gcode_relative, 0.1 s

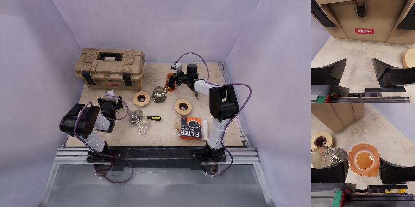R 498 -103 88, 54 71 -44, 79 -61 -2, 88. L 358 310 51, 95 21 -22, 19 -97 -14, 88. Camera -110 11 854, 48 -1 -88, 0 -100 1

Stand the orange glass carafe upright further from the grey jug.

G4 P0
